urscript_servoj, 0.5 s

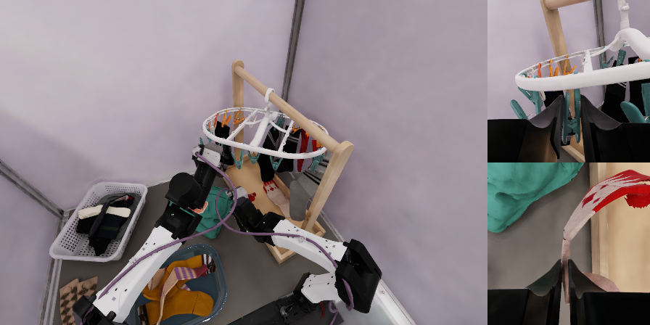R joints 28 73 51 -24 20 11, 322 -194 138, 73 1 -68, 10 -99 9, 4. L joints -52 115 117 17 -9 16, 410 -155 469, 70 -64 32, -61 -77 -20, 17. Camera -59 -41 916, 63 -26 -73, -38 -92 0
servoj([0.4969, 1.2759, 0.8987, -0.4118, 0.3564, 0.1995]) # right
rq_move(242) # right
servoj([-0.9161, 2.0056, 2.0504, 0.2964, -0.1578, 0.2738]) # left
rq_move(205) # left

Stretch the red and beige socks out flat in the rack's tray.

servoj([0.4754, 1.4256, 0.7776, -0.0371, 0.7647, -0.1014]) # right
rq_move(255) # right
rq_move(220) # left
